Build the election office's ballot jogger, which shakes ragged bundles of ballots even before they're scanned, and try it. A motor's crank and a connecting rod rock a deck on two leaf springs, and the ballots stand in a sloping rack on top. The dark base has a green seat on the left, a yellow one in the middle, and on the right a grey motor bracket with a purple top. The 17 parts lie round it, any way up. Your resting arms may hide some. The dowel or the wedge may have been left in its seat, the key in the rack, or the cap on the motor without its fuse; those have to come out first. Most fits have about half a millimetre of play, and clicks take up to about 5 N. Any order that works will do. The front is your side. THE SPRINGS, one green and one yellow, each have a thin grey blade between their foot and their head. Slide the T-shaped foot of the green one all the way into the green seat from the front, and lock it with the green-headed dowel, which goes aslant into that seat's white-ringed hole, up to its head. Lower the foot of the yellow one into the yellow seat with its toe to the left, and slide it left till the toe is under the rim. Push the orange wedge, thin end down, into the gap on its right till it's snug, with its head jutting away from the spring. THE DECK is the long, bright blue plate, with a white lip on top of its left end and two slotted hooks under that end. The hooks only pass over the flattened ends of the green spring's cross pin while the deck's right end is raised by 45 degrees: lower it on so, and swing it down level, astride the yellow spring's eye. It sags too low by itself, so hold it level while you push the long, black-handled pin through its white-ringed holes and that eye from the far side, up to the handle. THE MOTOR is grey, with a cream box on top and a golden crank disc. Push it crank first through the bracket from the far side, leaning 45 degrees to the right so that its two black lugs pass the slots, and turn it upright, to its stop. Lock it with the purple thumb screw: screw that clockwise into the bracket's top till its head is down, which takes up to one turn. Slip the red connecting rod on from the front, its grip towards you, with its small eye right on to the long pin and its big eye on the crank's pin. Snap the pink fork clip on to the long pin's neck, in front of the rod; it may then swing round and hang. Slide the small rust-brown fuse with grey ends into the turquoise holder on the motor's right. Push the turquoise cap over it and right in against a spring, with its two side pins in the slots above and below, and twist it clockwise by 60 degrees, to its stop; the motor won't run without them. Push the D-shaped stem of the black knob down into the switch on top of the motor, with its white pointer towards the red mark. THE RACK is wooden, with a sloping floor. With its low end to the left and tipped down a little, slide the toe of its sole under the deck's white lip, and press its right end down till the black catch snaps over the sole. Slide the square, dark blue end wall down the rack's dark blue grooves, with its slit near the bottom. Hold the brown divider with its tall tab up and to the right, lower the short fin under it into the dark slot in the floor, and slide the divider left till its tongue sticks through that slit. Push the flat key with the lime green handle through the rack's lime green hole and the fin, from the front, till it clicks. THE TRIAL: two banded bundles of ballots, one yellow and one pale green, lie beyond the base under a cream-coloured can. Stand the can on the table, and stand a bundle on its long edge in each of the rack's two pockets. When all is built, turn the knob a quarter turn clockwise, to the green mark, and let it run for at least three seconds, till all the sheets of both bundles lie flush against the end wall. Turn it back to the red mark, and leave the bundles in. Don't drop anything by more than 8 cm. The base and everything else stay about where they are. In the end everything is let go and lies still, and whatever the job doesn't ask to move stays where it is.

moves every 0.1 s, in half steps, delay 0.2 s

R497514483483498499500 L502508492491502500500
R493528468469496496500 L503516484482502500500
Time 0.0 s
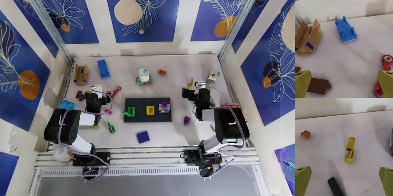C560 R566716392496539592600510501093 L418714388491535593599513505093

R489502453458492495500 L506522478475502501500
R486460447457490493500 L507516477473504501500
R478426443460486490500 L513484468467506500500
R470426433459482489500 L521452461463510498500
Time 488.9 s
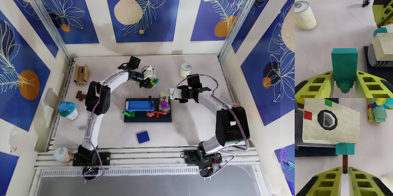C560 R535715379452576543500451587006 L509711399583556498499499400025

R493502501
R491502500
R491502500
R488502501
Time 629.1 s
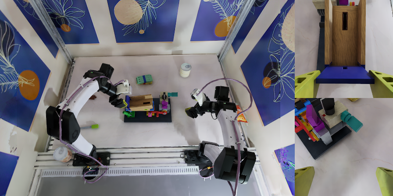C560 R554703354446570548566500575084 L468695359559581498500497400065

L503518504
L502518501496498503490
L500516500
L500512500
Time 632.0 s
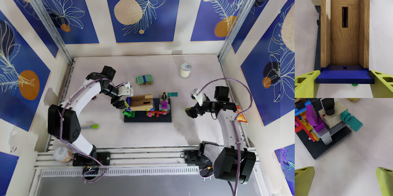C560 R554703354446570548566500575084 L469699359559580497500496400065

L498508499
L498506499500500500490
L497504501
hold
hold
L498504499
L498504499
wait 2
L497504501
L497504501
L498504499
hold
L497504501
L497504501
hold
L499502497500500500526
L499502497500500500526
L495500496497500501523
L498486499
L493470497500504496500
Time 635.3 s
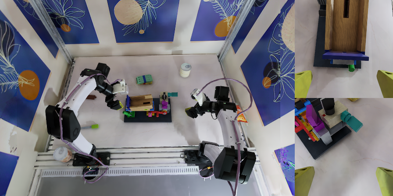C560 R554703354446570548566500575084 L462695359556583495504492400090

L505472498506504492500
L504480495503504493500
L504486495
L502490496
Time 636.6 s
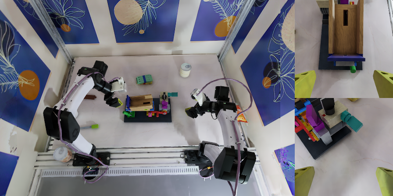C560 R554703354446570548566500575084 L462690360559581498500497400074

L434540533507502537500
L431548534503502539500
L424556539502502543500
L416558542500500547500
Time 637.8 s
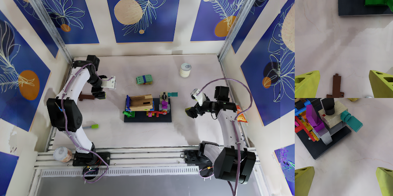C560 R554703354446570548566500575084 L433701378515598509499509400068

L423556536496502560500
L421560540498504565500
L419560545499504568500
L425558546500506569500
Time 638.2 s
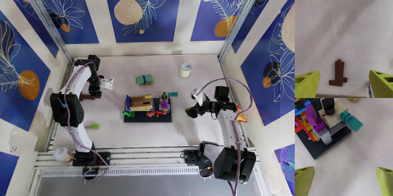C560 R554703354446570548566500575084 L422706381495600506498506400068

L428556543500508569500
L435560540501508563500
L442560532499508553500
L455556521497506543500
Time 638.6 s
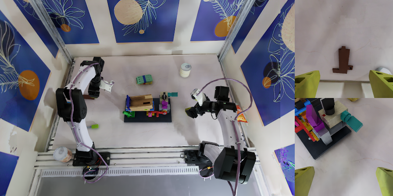C560 R554703354446570548566500575084 L414713387470595506494505400068

L462556511495506533500
L467554504494504526500
L471552500492502521500
L472552498491502518500
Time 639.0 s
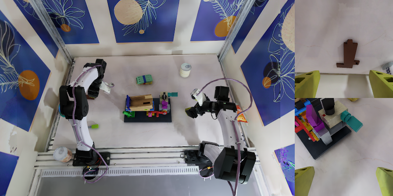C560 R554703354446570548566500575084 L409717390457590508492505400068

L473550496492502516500
L474550490490500515500
L473548487489500515500
L473550483489498515500
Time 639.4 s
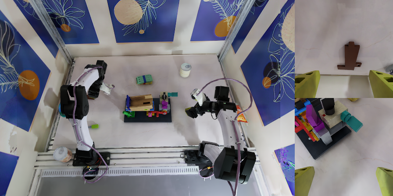C560 R554703354446570548566500575084 L408720391456589509490505401068

L475546484489500515500
L478542485489500515500
L481536489490500515500
L481536489490500515500
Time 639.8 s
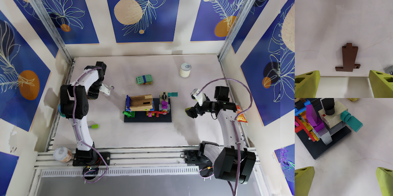C560 R554703354446570548566500575084 L407722390456590508491504401068

L480536491491500514500
L480536491491500514500
L483530490491500514500
L486516493495500511500
L491502500499500506500
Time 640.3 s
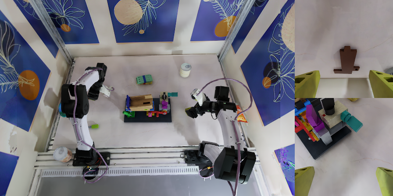C560 R554703354446570548566500575084 L406726389454589505490501400068

L496496503
hold
hold
hold
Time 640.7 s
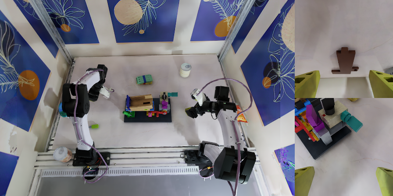C560 R554703354446570548566500575084 L404727389450587504491499400068

hold
L499502502
L496504505503502499500
L489512508
L483520507
L480526506
L482532505502500501500
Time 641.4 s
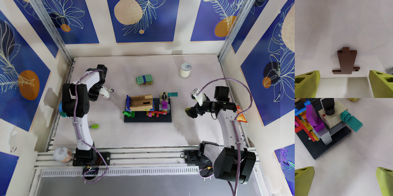C560 R554703354446570548566500575084 L403727389450587505490500401068

L488528503
L492526503
L490520502
L488520501
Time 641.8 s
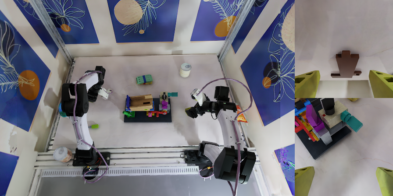C560 R554703354446570548566500575084 L401731389450587505490500401068

L487520498497498501500
L490520498
L493518497
L495512497
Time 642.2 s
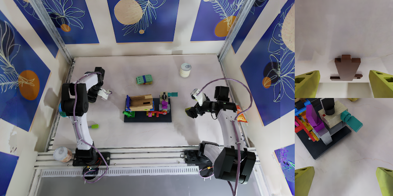C560 R554703354446570548566500575084 L399733389450586505490500400068

L495508497
L495506496
L496504498
L496504498
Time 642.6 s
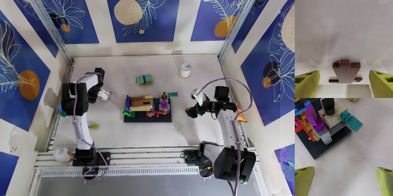C560 R554703354446570548566500575084 L399735389450586505490500400068

L498504499
L499504497
L499504497
hold
hold
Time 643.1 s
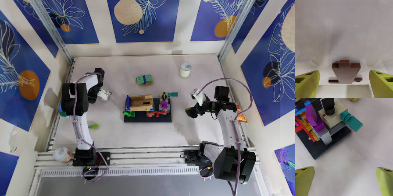C560 R554703354446570548566500575084 L399735389450586505490500400068

hold
L500502500498500499460
L500502500498500499460
L500502500499500497460
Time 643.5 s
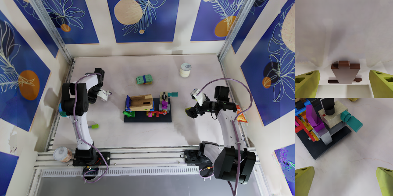C560 R554703354446570548566500575084 L398735389449586504490499400058

L502500501499500497469
L502500501499500497469
L504500502499500497469
hold
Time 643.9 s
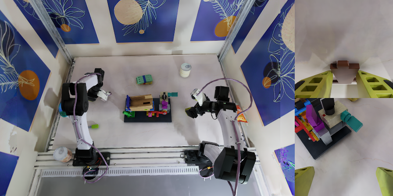C560 R554703354446570548566500575084 L398735389449586504490499400031

hold
hold
hold
hold
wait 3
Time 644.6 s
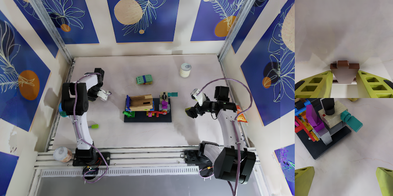C560 R554703354446570548566500575084 L398735389449586504491499400031

R487492500496496498471 L502492492498500499490
R473484501494492499471 L502484487496500500490
R453466506492484498484 L504470486
R439450511490480498500 L506456487495502497490
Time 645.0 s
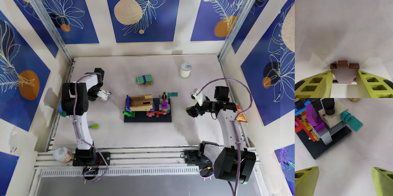C560 R554702355446570547565499576063 L398735389449586504491499400031

R440450509490480498500 L507450490
R428444508488474497500 L522428495506504496490
R416436509486468496500 L535406501516508494490
R402426511485460495500 L558378499528514489490
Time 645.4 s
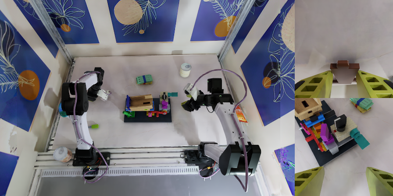C560 R544694358441570540555499584056 L399734387452588500490495401031

R398422509486458493500 L582358499537520482490
R402424506486458491500 L598356489539524479490
R403426505486458491500 L601370473534526476490
R420444504491464491500 L589396467526524479490
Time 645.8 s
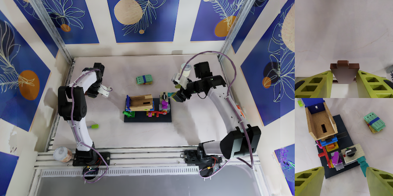C560 R527680363435572525536500593056 L407719388459590513485507401031

R434464504493470492500 L577412468522522482490
R445478500494476493500 L569420471521520483490
R464490496494482495500 L546442478517514488490
R469500496497488496500 L548438478519514487490
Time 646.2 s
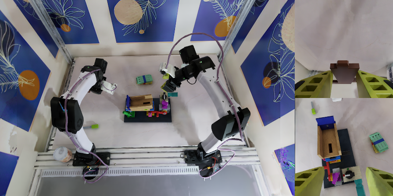C560 R512669368433573514519499598056 L421704386472592529475522406031

R473510496497492496500 L551432480520514485490
R463512503499492497500 L564420477523518484490
R471510506501494498500 L551428482522514486490
R480510506 L551420486525514485490
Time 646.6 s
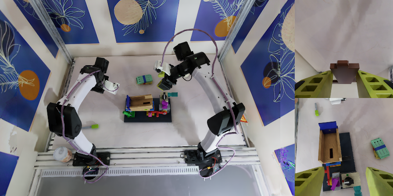C560 R507668369432573510514499599056 L429697383480592535470528409031

R485510504501498498500 L553412490528514482490
R483512503 L564398491532518480490
R484512501 L554406494529514481490
R488512503 L553400496532514480490
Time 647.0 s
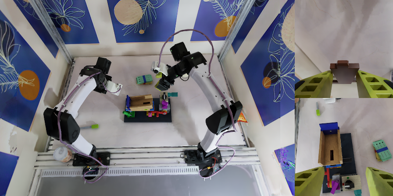C560 R505669369433574509512499599056 L436692380489591539464533413031

R491512505 L555400495530516479490
R492512503 L568392492533520478490
R492512503 L556400494530516479490
R492512503 L552404494533516478490
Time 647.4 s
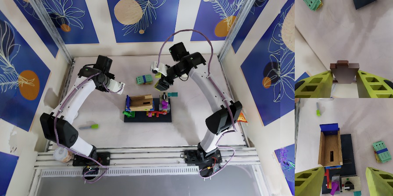C560 R504669369433573509511498599056 L444683379499589546461542418031

R495514502 L549408495533514478490
R497512501 L556404494535518477490
R500508500 L563396497539520474490
L562398501542520471490
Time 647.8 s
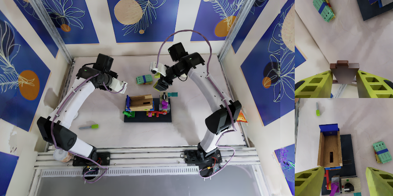C560 R503670369433574508511499599056 L451677377509586550458549424031

L561402502544520468490
L560410500544520468490
L559422497543522470490
L568442483543528465490
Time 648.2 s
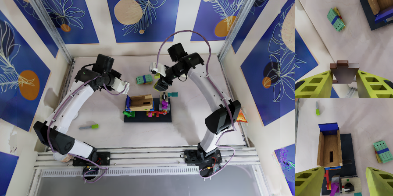C560 R503671369433574508511499599056 L458670375521580556456558432031

L576450474548534461490
L583452464549538457490
L588442464553540454490
L589434467555540453490
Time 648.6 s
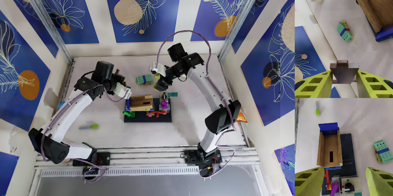C560 R503671369433574508511499599056 L465672370536573558455568442031

L588432464556540451490
L584430463558542452490
L583426460559542451490
L582424457559542451490
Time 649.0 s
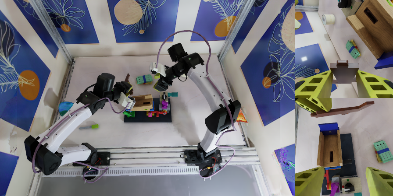C560 R503671369433574508511499599056 L475676362556560557456580459031

L581420455560542449490
L576420452557542450490
L571420449558540448490
L558434457553534454490
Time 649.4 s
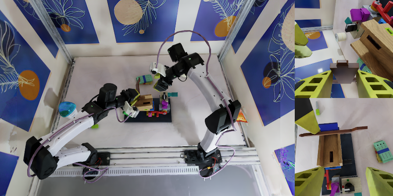C560 R503671369433574508511499599056 L486680355574545550461589477031

L546446464545526462490
L534456474538518467490
L522448482532512471490
L513452486526508477490
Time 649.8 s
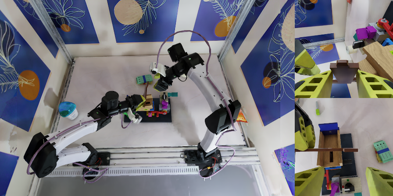C560 R503671369433574508511499599056 L493683349585530542470595493031

L510452489523504480490
L507462490519504483490
L505472489516504485490
L505474489515502487490
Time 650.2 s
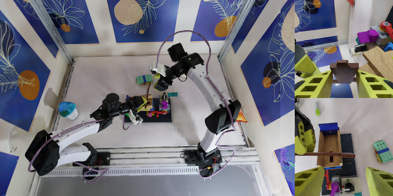C560 R503671369433574508511499599056 L495684348588526540472596497031

L504472491516502485490
L504470491516502485490
L504472491514502485490
L503466493516502485490
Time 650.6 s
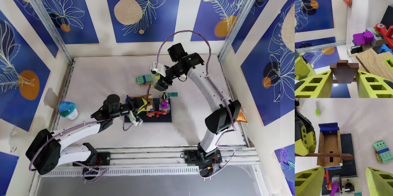C560 R503671369433574508511499599056 L494687348587528540471596496031

L505460494517502484490
L505454494517502484490
L505454494517502484490
L505454494517502484490
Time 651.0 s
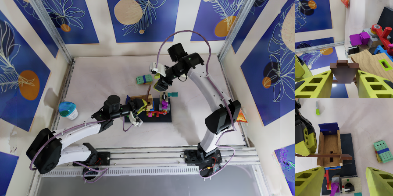C560 R503671369433574508511499599056 L494689347587529539470595495031

L505454494517502484490
L505454494517502484490
L504454495516500485490
L504456497513500486490
L502464501510500489490
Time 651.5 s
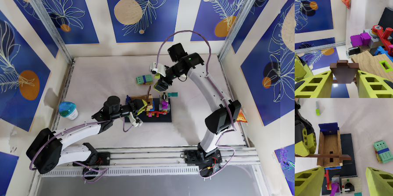C560 R503671369433574508511499599056 L495688347588527539472596497031

L500480504505498494490
L500494504
hold
L499504502
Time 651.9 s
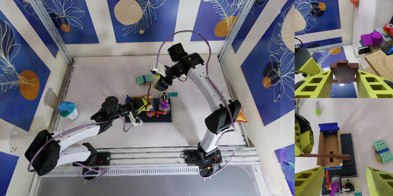C560 R503671369433574508511499599056 L495683346589520540477597503031

L499504502
L499504502
L499504502
L499504502
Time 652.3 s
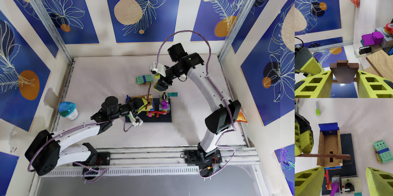C560 R503671369433574508511499599056 L495683346590519540478597503031

L499504502
L499504502
L499504502
L500504500
R496500505 L500504500
R492502507502502501500 L500504500
R485508508504504502500
R477514511504506502500
R475518510504506500500 L500504500
R478510514506506501500
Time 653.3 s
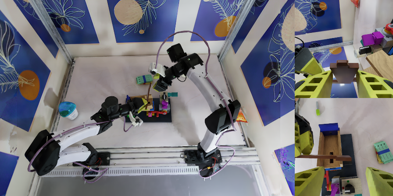C560 R502672369433574507511500599056 L495683346590519540478597503031

R482508514506506501500
R487506514504506500500
R490508513504506500500
R490506511
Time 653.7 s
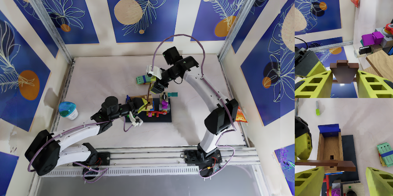C560 R499675368433574507511500599056 L495683346590519540478597503031

R493510510
R493506510503504499500
R495502511
R496498509
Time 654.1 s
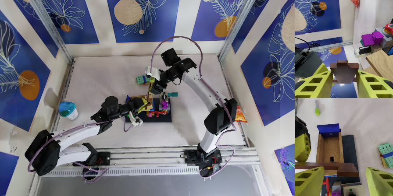C560 R497677368434574507511500599056 L495683346589520540477597502031

R497498512
R498500510
R499500511
R499500511
